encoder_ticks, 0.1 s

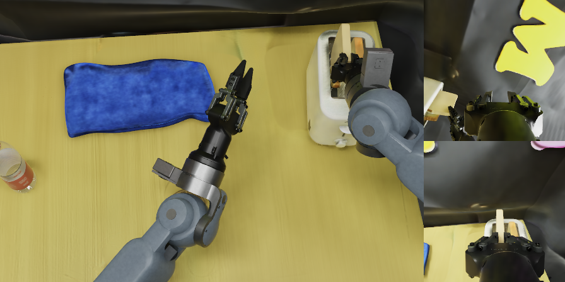R joints -1 35 -32 100 104 -29 56, 670 -287 219, 77 -9 -64, -11 -99 0, 11. L joints 41 -72 13 -104 -132 -17 6, 594 -68 322, 86 -45 24, -5 41 91, 35. Camera 116 29 1195, 37 -3 -93, -7 -100 0
2041,2451,1680,3185,3232,1720,2690,11,2518,1226,2199,866,544,1851,2119,35

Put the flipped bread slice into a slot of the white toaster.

2043,2453,1647,3171,3222,1747,2670,9,2518,1226,2199,866,544,1851,2119,36
